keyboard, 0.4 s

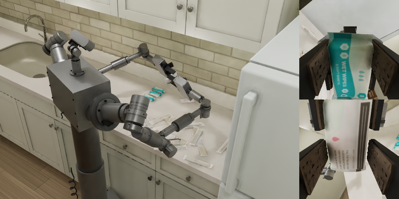R 130 1022 1705, -59 0 81, 40 87 29, 45. L 150 1004 1734, 59 1 -81, -40 -87 -30, 41. Camera 1275, 0 56 83, 100 0 0

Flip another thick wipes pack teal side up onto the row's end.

R> d7 r8 s10 z5 L> x4
